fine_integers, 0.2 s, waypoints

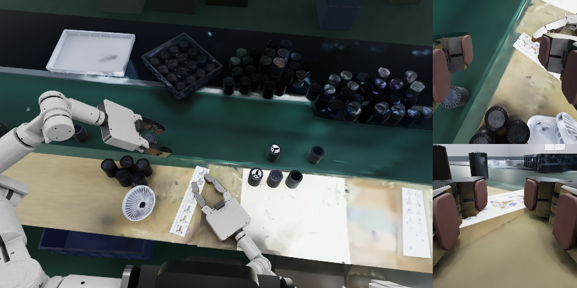R 514 93 20, 77 64 -5, 63 -77 -4, 56. L 572 234 262, 24 -52 -82, -92 -38 -3, 95. Camera 19 -8 1278, 48 3 -88, 8 -100 1
51406,9303,1950,-18700,-6342,-17621,5567,57152,23381,26227,22610,-15307,7337,9452

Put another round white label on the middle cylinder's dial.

51406,9339,1925,-18710,-6324,-17618,5528,57136,23159,26399,22570,-15295,7301,9646
